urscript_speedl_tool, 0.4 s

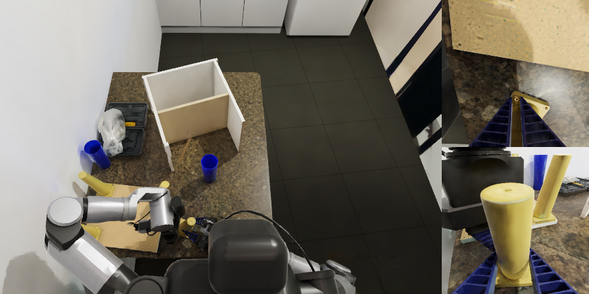R -106 1114 294, -91 21 35, 35 0 94, 41. L -151 1151 283, 0 100 0, -9 0 100, 14. Camera 1172, 2 87 50, 100 -2 0

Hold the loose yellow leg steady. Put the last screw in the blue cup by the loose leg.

speedl(in_tool([0.000, 0.000, 0.000, 0.00, 0.01, -0.01]), a=5) # right
rq_move(187) # right
speedl(in_tool([0.001, 0.001, 0.000, 0.00, 0.01, -0.02]), a=5) # left
rq_move(255) # left
